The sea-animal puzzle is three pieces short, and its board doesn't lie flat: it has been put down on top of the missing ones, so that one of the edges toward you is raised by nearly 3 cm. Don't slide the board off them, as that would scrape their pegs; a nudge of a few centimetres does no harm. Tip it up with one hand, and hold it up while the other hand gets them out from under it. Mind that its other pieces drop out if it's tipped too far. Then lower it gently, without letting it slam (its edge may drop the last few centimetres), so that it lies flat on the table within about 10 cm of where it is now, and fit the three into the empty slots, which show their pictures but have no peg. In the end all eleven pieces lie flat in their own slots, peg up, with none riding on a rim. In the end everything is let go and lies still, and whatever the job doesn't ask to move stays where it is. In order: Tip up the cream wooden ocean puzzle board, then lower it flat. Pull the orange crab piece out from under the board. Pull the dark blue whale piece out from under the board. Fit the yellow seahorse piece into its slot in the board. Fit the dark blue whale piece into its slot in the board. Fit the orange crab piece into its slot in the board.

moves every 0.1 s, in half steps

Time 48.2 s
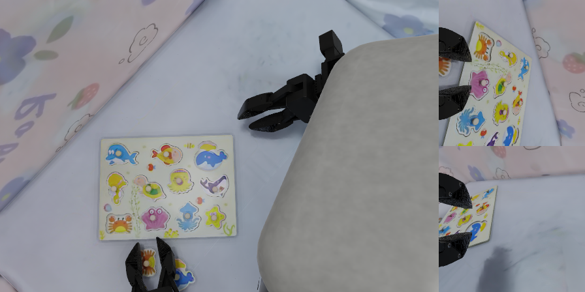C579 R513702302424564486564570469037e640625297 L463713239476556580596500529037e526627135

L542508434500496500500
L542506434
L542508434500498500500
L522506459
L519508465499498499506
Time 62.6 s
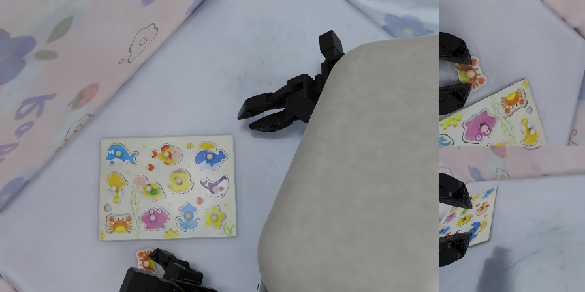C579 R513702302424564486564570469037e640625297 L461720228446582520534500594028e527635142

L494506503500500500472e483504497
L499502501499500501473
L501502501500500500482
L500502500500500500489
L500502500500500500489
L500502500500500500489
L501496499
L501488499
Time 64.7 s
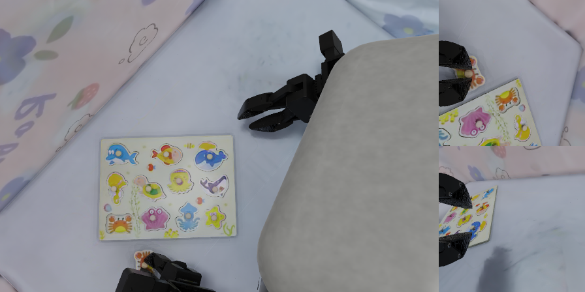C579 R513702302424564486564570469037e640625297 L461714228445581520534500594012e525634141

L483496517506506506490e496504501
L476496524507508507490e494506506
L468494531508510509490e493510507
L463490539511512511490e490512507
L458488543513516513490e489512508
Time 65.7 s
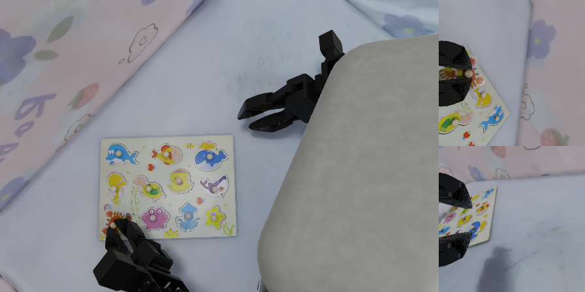C579 R513702302424564486564570469037e640625297 L444706250442561554563493577012e520639144

L464476557510532519490e480518517
L470476552508532517490e479518515
L477480551507534516490e479518515
L481482546504538516490e477518517
L487488541500538514490e476518518
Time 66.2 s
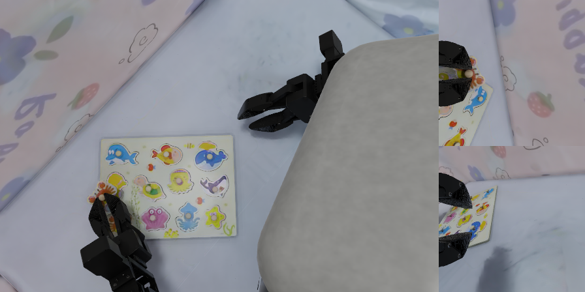C579 R513702302424564486564570469037e640625297 L440702264456550574586500551012e515643148

L491492534497538514490e476516518
L497498528496538513490e476516518
L501506518493538510490e476514518
L503512509490536507490e476514518
L501516501487536507490e476512518
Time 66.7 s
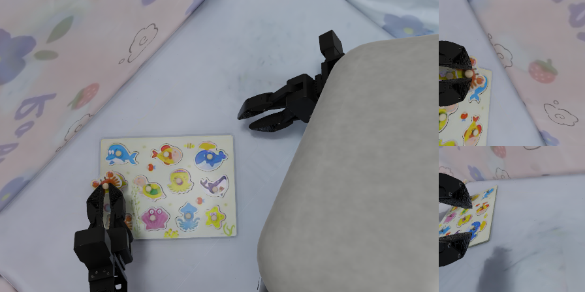C579 R513702302424564486564570469037e640625297 L442703269480553582598510517012e509647152

L503518494484536507490e476512518
L503520486484532504490e477510517
L502522479483530503490e477510517
L500526472480528500490e477508517
L500522469480524500490e479508515
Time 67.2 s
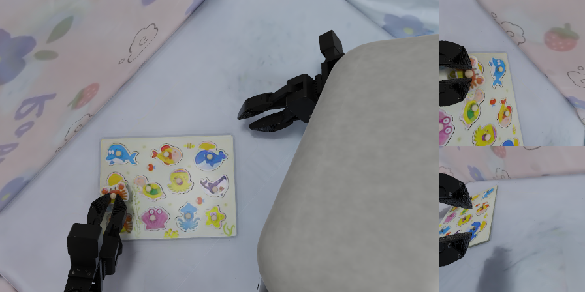C579 R513702302424564486564570469037e640625297 L444710263503566575598511486012e504649156

L499520465482522498490e480506514
L501520463482520498490e481506512
L496518462482518498490e481506512
L498514466483516497490e483506514
L495510469485512496490e484504512
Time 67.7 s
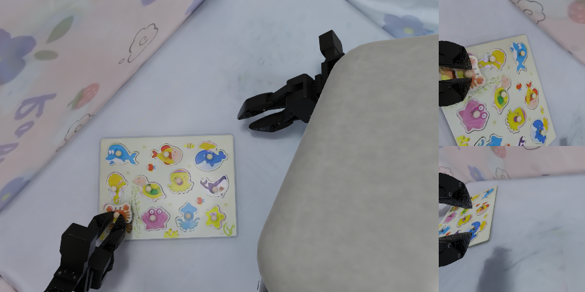C579 R513702302424564486564570469037e640625297 L445715253517578561595505468012e500650159

L496508473487510496490e487504510
L496506476490508498490e490502507
L497504483493506498490e493502504
L499502490e496502504
L497500497e497500503
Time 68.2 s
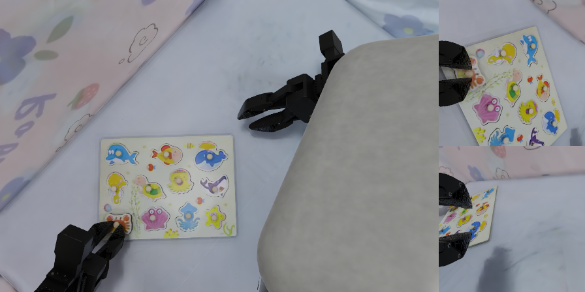C579 R513702302424564486564570469037e640625297 L445716249521581554593500463012e498651160

hold
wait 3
L500506500
L500510503
L500510503
L501506504
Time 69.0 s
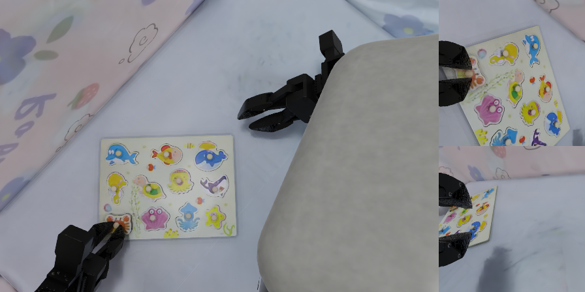C579 R513702302424564486564570469037e640625297 L445718249522581554593500463012e498651161

L501504501
L501504501
L501504501
L503502503
L501502504
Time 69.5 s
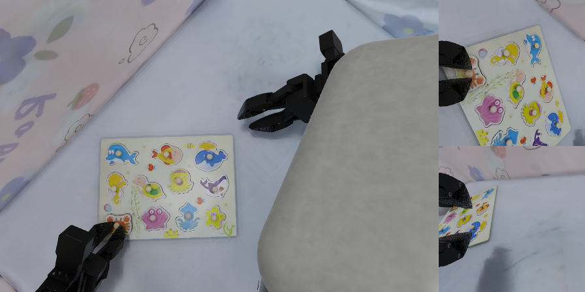C579 R513702302424564486564570469037e640625297 L445718249522581554593500463012e498651161

L501502504
L500504503
L501504501
L503506500
L503506500
L501506499
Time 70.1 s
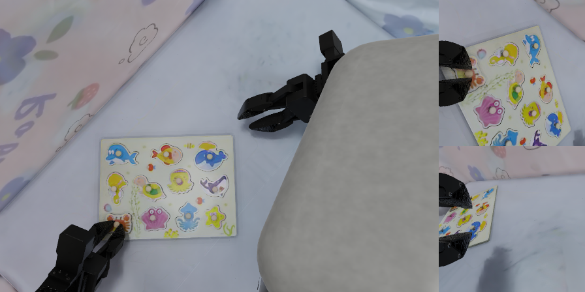C579 R513702302424564486564570469037e640625297 L445718249521581555593501462012e498651161

L501506499
L501506499
L501506499
L503506497
L503506497
L501506499
L501504499
L503504497
L503504497
L503504497
L503504497
L503504497
L503502497
L503500497
L501496499
L501492499
L501492499
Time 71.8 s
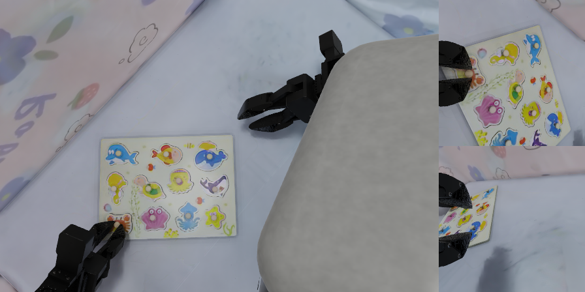C579 R513702302424564486564570469037e640625297 L445718249522581554593500463012e498651161

L500494500
L500496500
L500496500
L499496501
L499494501
L499496501
hold
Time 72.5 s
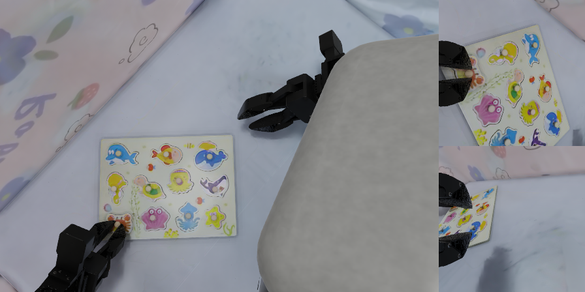C579 R513702302424564486564570469037e640625297 L445718249522581554593500463012e498651161

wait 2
L499500499
hold
L500502500
hold
L501504499
hold
L500504500
L500506500
L500506500
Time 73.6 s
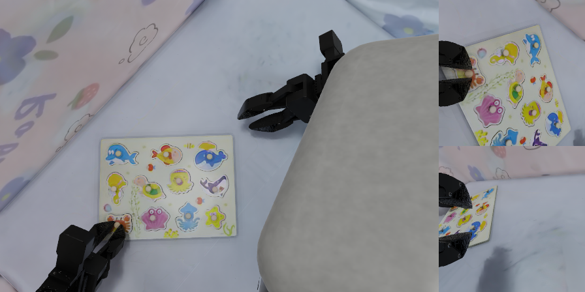C579 R513702302424564486564570469037e640625297 L445719249522581554593500463012e498651161

L501506501
hold
hold
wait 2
L500500500500500500515
L500500500500500500515
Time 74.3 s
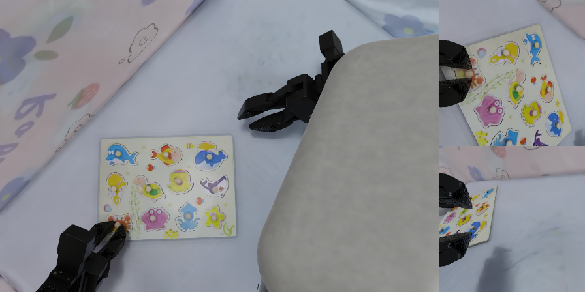C579 R513702302424564486564570469037e640625297 L445719249522581554593500463017e498651161

L500500500500500500513
L500500500500500500505
hold
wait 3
L500496500
L500490500
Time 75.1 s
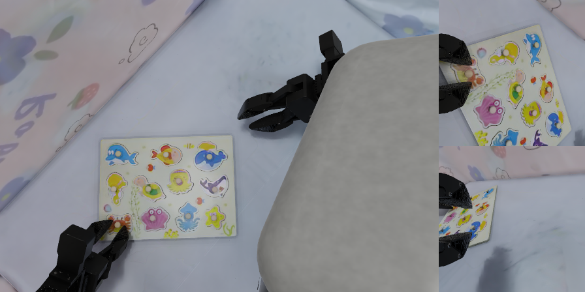C579 R513702302424564486564570469037e640625297 L445719249522581554593500463025e498651160

L506478492500498500500
L510468485500496500500
L527466471499490499513
L543466461500486500513
L540474467500490500510
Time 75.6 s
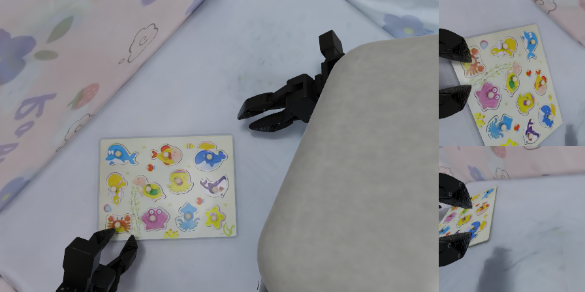C579 R513702302424564486564570469037e640625297 L451711244518581556595500469036e507649156

L534480469499490499517
L530480471500490500514
L532484472500492500510e533474465
L524488476500492500500e522474465
L522490479
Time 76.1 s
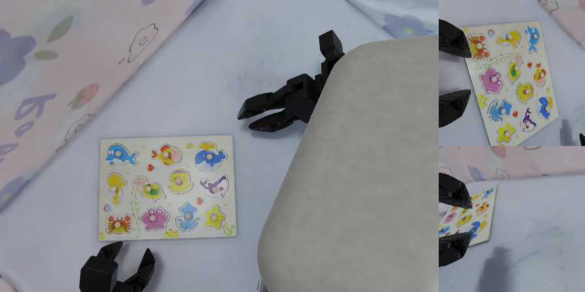C579 R513702302424564486564570469037e640625297 L458707238514581557597501476050e516644149

L516492485499496499500
L511494489499496499505
L510494490500496500505
L510494487e505482479
L510494487499496501500e502480476
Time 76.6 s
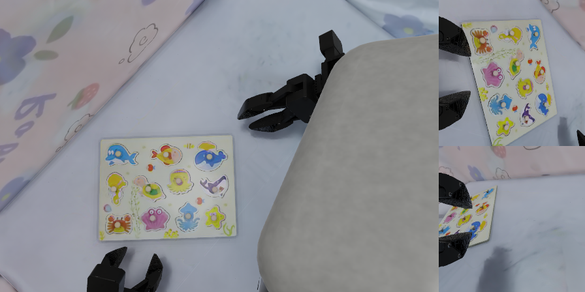C579 R513702302424564486564570469037e640625297 L461706236512581557598500479055e519641146

L512494486
L510496493
L504498496
hold
hold
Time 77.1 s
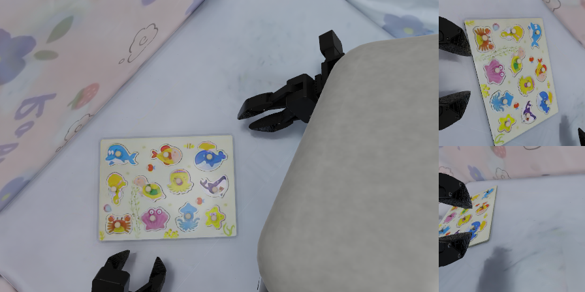C579 R513702302424564486564570469037e640625297 L462705235512581557598500479055e520639144

hold
hold
hold
hold
hold
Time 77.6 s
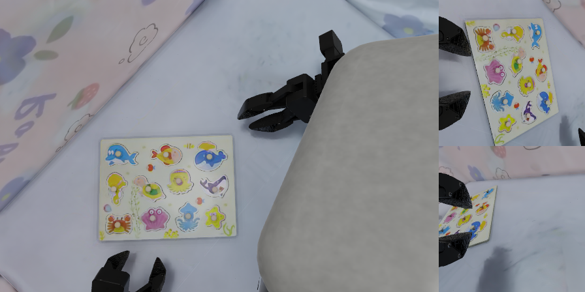C579 R513702302424564486564570469037e640625297 L462705234512581557598500479055e520639144

hold
hold
hold
hold
hold
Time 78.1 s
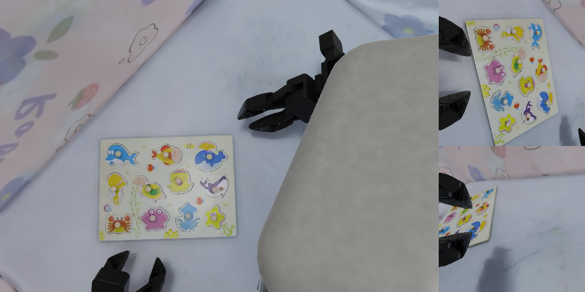C579 R513702302424564486564570469037e640625297 L462705234512582557598500479055e520639144

done
